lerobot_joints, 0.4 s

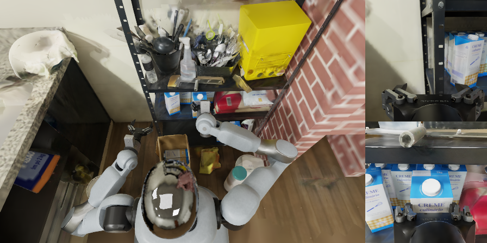R joints 12 44 -46 115 112 -20 72, 627 -127 576, 86 4 -51, 4 -100 0, 68. L joints 66 -42 -18 -133 -57 31 -35, 536 208 524, 96 -14 -26, -15 -99 -1, 102. Camera -103 -37 1483, 54 1 -84, -1 -100 -2
{"right_j1.pos": 11.6, "right_j2.pos": 44.1, "right_j3.pos": -45.7, "right_j4.pos": 114.9, "right_j5.pos": 112.4, "right_j6.pos": -19.9, "right_j7.pos": 71.9, "right_grip.pos": 67, "left_j1.pos": 66.1, "left_j2.pos": -42.4, "left_j3.pos": -17.8, "left_j4.pos": -132.6, "left_j5.pos": -57.5, "left_j6.pos": 31.3, "left_j7.pos": -35.1, "left_grip.pos": 100}

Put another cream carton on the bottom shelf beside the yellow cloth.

{"right_j1.pos": 10.8, "right_j2.pos": 37.2, "right_j3.pos": -47.5, "right_j4.pos": 126.1, "right_j5.pos": 113.0, "right_j6.pos": -17.3, "right_j7.pos": 73.3, "right_grip.pos": 29, "left_j1.pos": 66.1, "left_j2.pos": -42.4, "left_j3.pos": -17.8, "left_j4.pos": -132.6, "left_j5.pos": -57.5, "left_j6.pos": 31.3, "left_j7.pos": -35.1, "left_grip.pos": 100}
